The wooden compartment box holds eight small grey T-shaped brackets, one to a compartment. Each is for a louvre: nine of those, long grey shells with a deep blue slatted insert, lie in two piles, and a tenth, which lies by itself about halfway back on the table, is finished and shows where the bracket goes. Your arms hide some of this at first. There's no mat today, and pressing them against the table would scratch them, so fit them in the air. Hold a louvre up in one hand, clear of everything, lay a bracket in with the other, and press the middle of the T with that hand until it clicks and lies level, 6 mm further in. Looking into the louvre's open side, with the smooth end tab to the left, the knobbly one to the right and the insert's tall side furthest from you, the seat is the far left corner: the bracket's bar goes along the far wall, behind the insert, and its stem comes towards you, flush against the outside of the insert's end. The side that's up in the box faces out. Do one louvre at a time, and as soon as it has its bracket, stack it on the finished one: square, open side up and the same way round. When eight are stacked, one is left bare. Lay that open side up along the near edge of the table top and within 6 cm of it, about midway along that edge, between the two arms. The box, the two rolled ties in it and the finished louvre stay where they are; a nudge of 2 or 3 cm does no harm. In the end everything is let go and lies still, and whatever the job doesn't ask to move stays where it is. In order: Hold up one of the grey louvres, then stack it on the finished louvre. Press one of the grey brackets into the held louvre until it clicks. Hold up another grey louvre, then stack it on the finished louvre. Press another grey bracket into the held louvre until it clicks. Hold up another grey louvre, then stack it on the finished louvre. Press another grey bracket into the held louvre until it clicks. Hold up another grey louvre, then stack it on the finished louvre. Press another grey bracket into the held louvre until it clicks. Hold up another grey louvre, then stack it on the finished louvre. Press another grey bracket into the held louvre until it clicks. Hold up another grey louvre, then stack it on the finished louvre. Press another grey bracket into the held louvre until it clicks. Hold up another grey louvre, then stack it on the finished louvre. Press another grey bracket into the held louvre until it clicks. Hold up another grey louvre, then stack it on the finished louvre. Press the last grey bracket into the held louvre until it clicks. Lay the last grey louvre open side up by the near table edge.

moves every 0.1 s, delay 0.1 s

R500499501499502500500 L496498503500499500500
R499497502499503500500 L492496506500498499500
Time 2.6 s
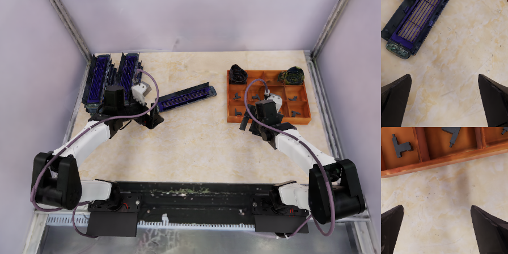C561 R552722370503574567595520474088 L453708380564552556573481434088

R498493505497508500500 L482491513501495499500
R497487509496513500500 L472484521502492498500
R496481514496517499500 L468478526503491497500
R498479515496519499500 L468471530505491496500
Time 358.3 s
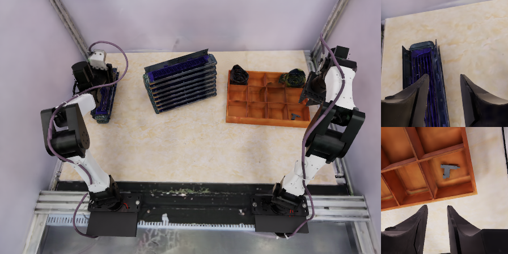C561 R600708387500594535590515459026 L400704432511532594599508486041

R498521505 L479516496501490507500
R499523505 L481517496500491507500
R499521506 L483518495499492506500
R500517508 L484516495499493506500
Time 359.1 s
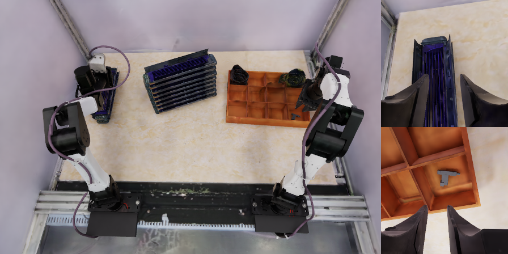C561 R600717387500594535590516459026 L396708432502530595599512494041

R498513505 L489516494498495504500
R499511505 L489515494498495504500
R498508505 L489514494498495504500
R498506504 L489513494498496504500
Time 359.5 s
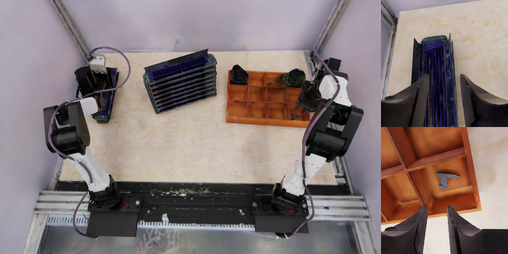C561 R600720387500594535590516459026 L396709432501530595599512495041

R498504504 L490511494498496504500
R498504503 L490511494498496504500
R498504503 L490511494498496504500
R498503502 L491510495498496504500
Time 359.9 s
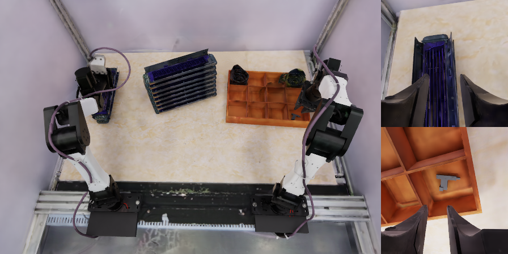C561 R600720388500593536590516459026 L395710432500530595599513495041

R498503501 L493506497499497503500
R499501500 L496502499
hold
hold
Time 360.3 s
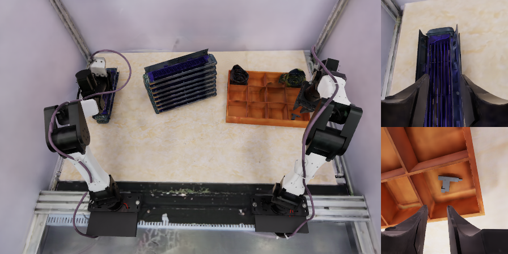C561 R599721388500593536590516459026 L393712430496532595599516498041

hold
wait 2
R501503500499500499500 L502503500
R501507499498500498500 L503506500
R501518498495500496500 L505515501500499499500
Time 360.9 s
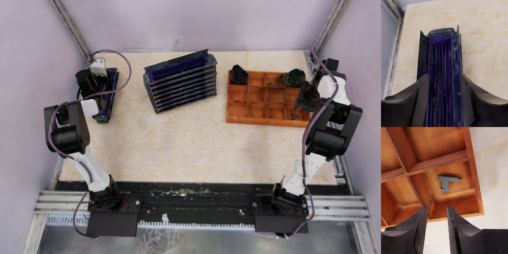C561 R600721388501594535590515458026 L393712431496531595599516498041

R500526497493500495500 L507522502
R501523497494501495500 L507519502
R502521498495501496500 L506517502501499499500
R504516500497501496500 L507510504
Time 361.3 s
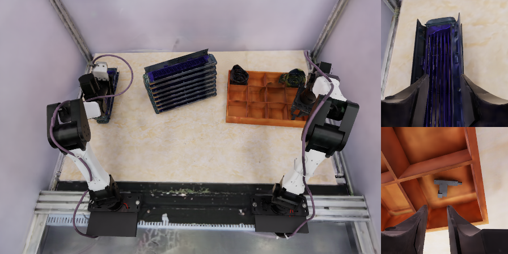C561 R599728387504596529590509458026 L392719430494533594599517500041

R505515501497501497500 L507508505
R503515500497501498500 L507510504
R502512500 L507511502
R501509500 L507514500
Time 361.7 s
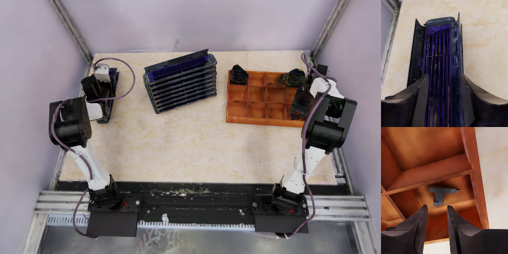C561 R600733387506596526590506457026 L392721431494529595598518501041

R501507500499500500500 L507517498
R501506500 L507518497496500498500
R500507500 L506520496495500498500
R500507500498500500500 L507523495494500498500
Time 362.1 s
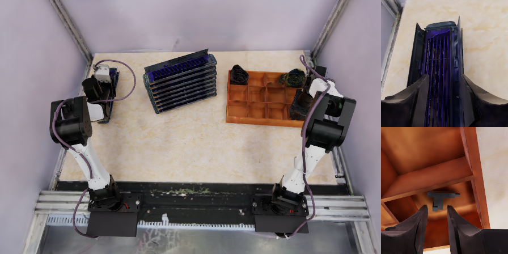C561 R600735387506597525590505457026 L392721432494526596598518501041

R501505500 L507523495494500498500
R500503500 L506523494493500497500
L506523494493500497500
L506522494492500497500
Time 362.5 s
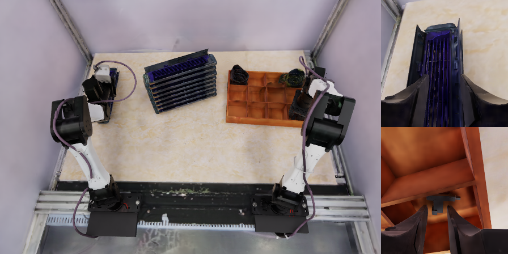C561 R600736387506597524590505457026 L393721432494524597598519502041

L506523493492500497500
L506523493492500497500
L506522493492500497500
L505522493492500497500
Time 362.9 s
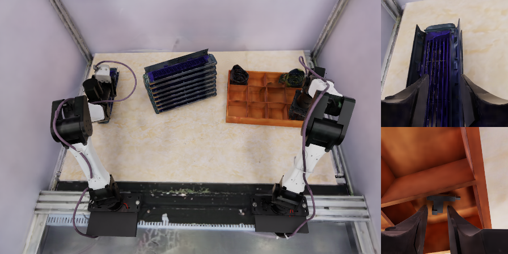C561 R600736387506597524590505457026 L393721432494524597598518502041

L503520493492499498500
L500517493493499499500
L497513494495498500500
L495506496497498500500
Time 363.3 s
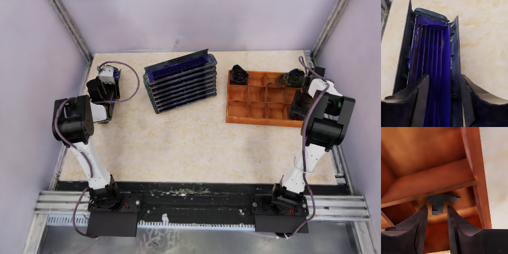C561 R600736387506597524590505457026 L396725432496529596599516499041

L494506496497498500500
L494506496497498500500
L495505497
L495505497
L495504497
L495504497
L495504497
L495504497
L495504497
L495504497
L495504497
L495504497
L495504497
L496502497
L496500498
L497496499
L497493499
L496490500
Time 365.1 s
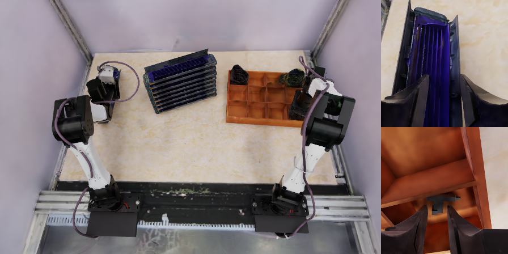C561 R600736387506597524590505457026 L396725432496529596599516499041

L495487501
L493484502
L492481503
L493476504
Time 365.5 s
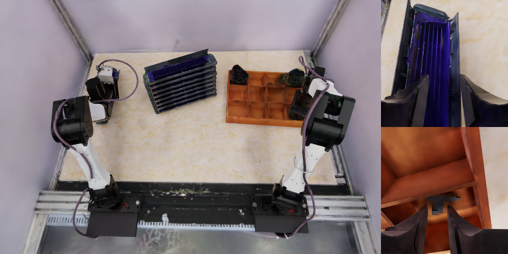C561 R600736387506597524590505457026 L395725430494533594599516500041

L495471506504501501500
L502458510508502501500
L509451512510503502500
L512449513511504502500
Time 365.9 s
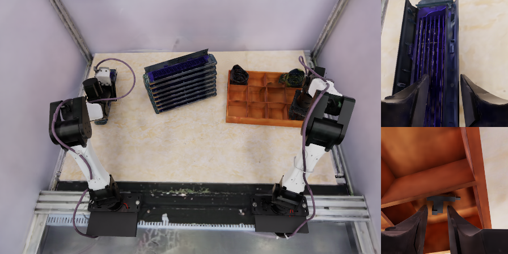C561 R600736387506597524590505457026 L392727427492541591599515502041

L514448516513505502500
L515448519515505502500
L514447521517506502500
L513447522517506502500
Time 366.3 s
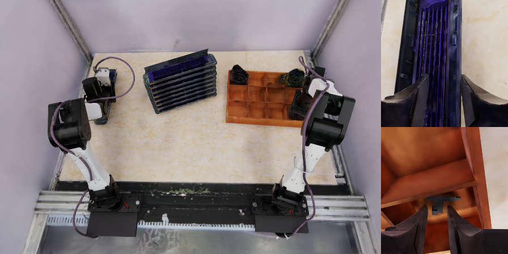C561 R600736387506597524590505457026 L391727425490545589599515503041

L513447523517506502500
L513447523517506502500
L514447523518506501500
L513448523518506502500
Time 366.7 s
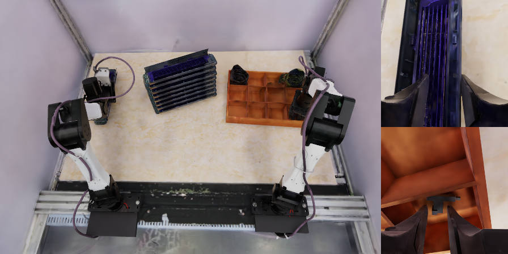C561 R600736387506597524590505457026 L392727424490546588599515503041

L510449524518505502500
L506454522517504502500
L502464518515503501500
L501476512511502501500
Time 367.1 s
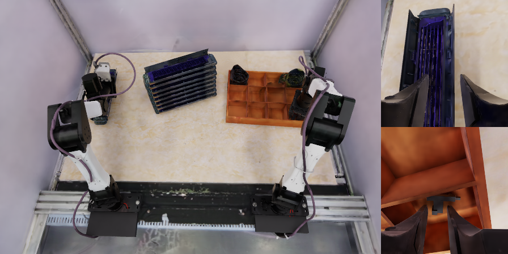C561 R600736387506597524590505457026 L394719428493539592599516501041

L500486508508501501500
L499491505505500501500
L499494504504500500500
L499498502
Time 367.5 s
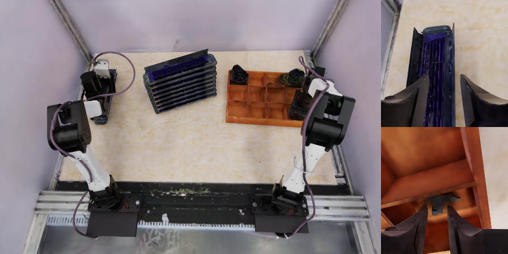C561 R600736387506597524590505457026 L395715430494532594599516501041

hold
L499504499
L499505498
L499506498
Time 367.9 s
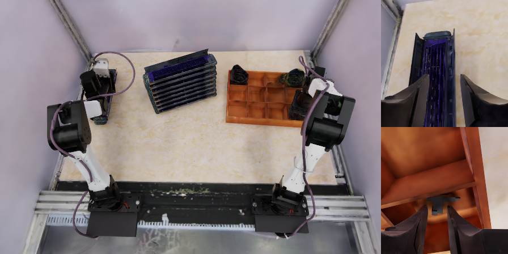C561 R600736387506597524590505457026 L395713431494530595599517501041

L499506498
L499505498
L499505498
L500505498
L500505498
L500510497
L499515495
L499523493
L500529492498501500500
L499532492
L498525494
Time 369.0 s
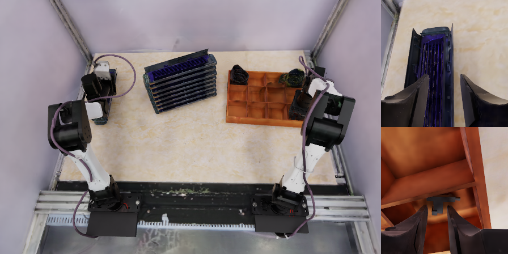C561 R600736387506597524590505457026 L395717430495531595599516500041

L497518496
L497514497
L498515497
L498519496
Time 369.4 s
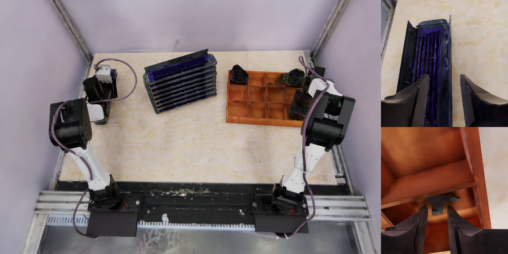C561 R600736387506597524590505457026 L395721429495530595599516500041

L498518496
L498518496
L498517496
L498515496
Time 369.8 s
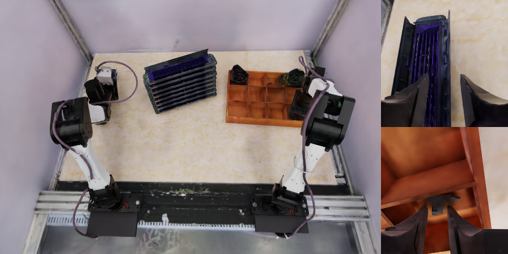C561 R600736387506597524590505457026 L395724429495530595599516500041

L498513496
L498510496
L498509496
L498510496
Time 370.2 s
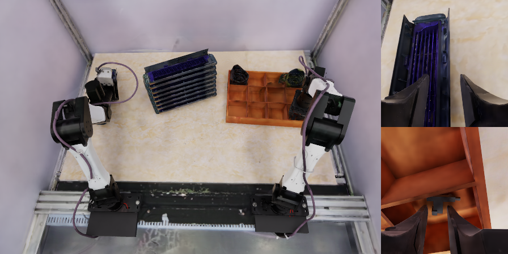C561 R600736387506597524590505457026 L395725429495530595599516500041

L498510495
L498510496
L498507497
L499503499
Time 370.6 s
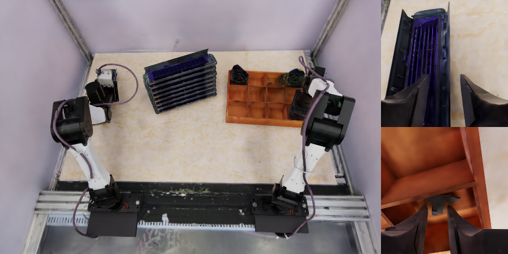C561 R600736387506597524590505457026 L395727428495531595599516500041

hold
hold
hold
hold
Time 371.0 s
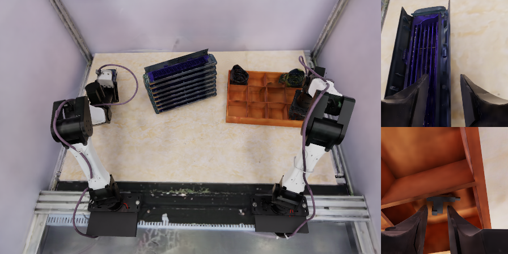C561 R600736387506597524590505457026 L395727428495531595599516500041

R500500500500500500482 L500499500500501501460
R500500500500500500482 L500500500500501501460
R500500500500500500488 L500500500500501500473
L501501500499501500483
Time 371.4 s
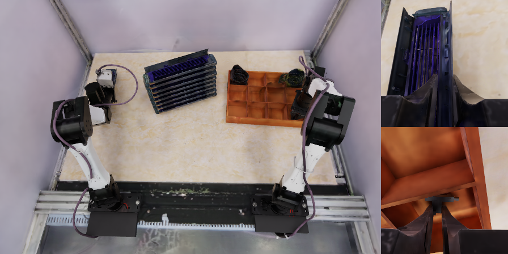C561 R600736387506597524590505457011 L394727428495531595599516500018

L501501500499500500483
L501501500499500500483
R500497500 L501499500
R500494500502500500500 L501496500
R500486500503500499500 L501492500
R500478499505500499500 L501487500
R500463499508500497500 L501481499
R500449499511500496500 L501474498
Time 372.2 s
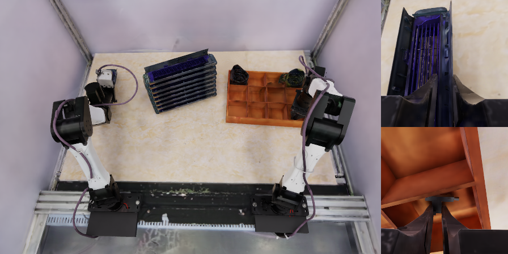C561 R600735388507597525590505457011 L395727428495531595599516499018

R499456498509500497500 L501475499
R499457496508500498500 L502470499502501500490
R498460494506500498500 L502465499504502501490
R498464494505500499500 L502464500504502501490
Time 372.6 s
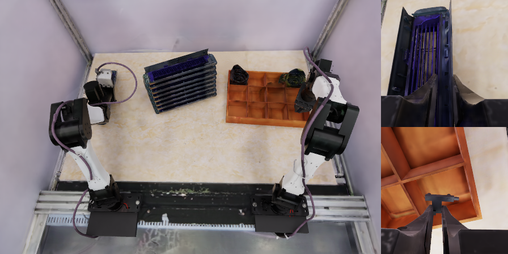C561 R600722388510594534590506457011 L395725426496536593599515498018

R498459496505499499500 L504457495505504501490
R498458498505498499500 L505451491506505501490
R491464494503491499500 L507445484506507501490
R484470490500484500500 L509443479507508501490
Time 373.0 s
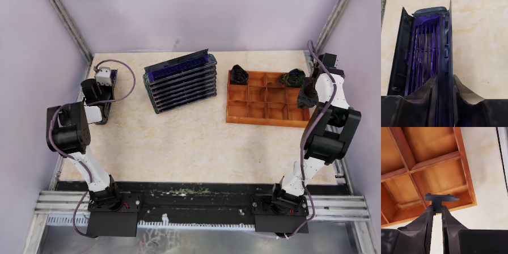C561 R600714389511592537590506458011 L397720423500536593599514494018

R477476486499478500500 L511444475506509501490
R473479487499473500500 L513448473504510501490
R478483489500478500500 L510460479503509501490
R479485489500478500500 L511463478503509501490
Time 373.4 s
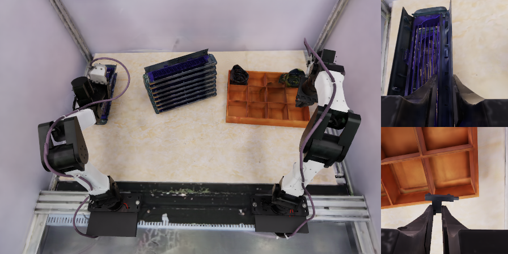C561 R594709386504593536597505476011 L400704416509532594598515486018

R480486489500477500500 L512465475502510501490
R481487491500479500500 L512468476501509501490
R479486491501477500500 L513460474503510501490
R478485490501476500500 L514458472503510501490
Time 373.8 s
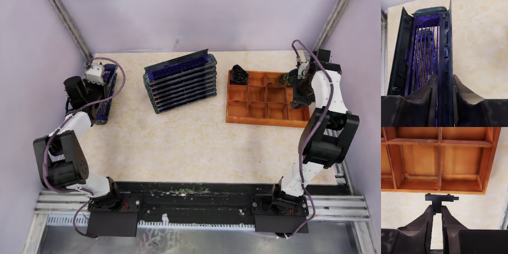C561 R590708384499594534600505492011 L402699410515533593597514479018

R480486491501479500500 L513463475503509501490
R479486490501478500500 L514460474503510501490
R478487490501477500500 L516458473504512501490
R481487490501479500500 L513460476503511501490
